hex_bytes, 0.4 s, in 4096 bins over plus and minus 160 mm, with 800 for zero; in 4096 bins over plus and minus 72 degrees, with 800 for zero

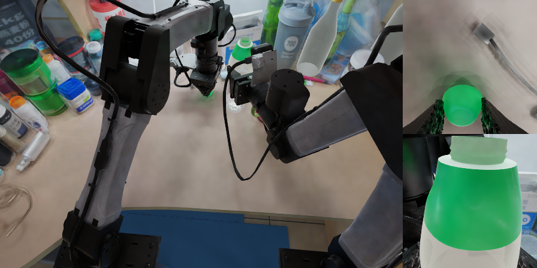R 83 404 460, -33 5 94, 94 0 33, 60. L -3 525 507, 0 100 4, 31 -4 95, 33. Camera 557, -3 84 55, 100 4 0

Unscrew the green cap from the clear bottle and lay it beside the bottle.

800800800800800800C8B8037FD7FE7F7803804FFF
